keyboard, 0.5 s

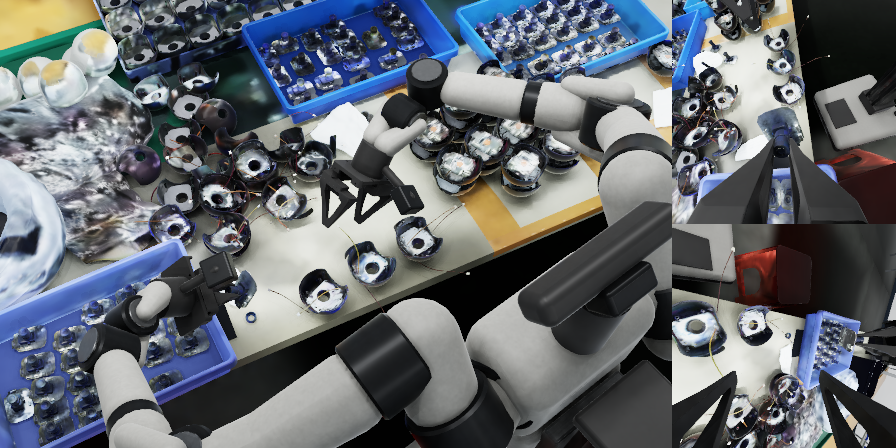R 14 1094 686, -39 77 -51, -62 -63 -47, 81. L -163 1097 554, 64 65 41, 35 22 -91, 15. Camera 1282, 0 85 53, 100 0 0

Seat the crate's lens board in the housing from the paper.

R> a19 r24 k14 e5 j9 L> d25 r16 w23 i9 q6 l19 x15
